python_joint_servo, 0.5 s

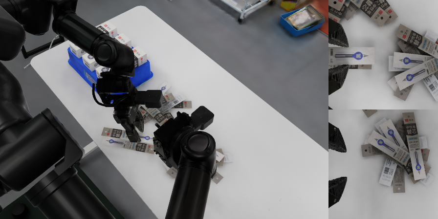R joints -12 -61 18 -116 -145 58 -87, 319 -296 113, 11 0 -99, -1 -100 0, 46. L joints -74 13 -94 -90 119 56 52, 348 -95 56, 15 -20 -97, -80 -59 0, 34. Camera -43 -610 1064, 42 43 -80, 72 -69 1
right.servo_j([-0.216, -1.068, 0.307, -2.024, -2.525, 1.020, -1.515])
right.gripper.move(0.046)
left.servo_j([-1.290, 0.224, -1.643, -1.576, 2.072, 0.972, 0.910])
left.gripper.move(0.034)

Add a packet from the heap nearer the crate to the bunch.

left.servo_j([-1.233, 0.199, -1.687, -1.553, 1.948, 0.949, 0.829])
left.gripper.move(0.028)
